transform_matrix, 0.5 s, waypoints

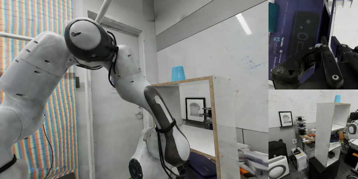R 647 -132 -104, 94 7 -33, 33 2 94, 14. Camera 139 -447 254, 57 82 4, 82 -57 -6
matrix: -0.074 0.332 0.940 0.647 0.997 0.022 0.070 -0.132 0.002 0.943 -0.333 -0.104; gripper: 0.014

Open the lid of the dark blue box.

matrix: -0.064 0.267 0.962 0.652 0.998 -0.008 0.069 -0.135 0.026 0.964 -0.266 -0.104; gripper: 0.015
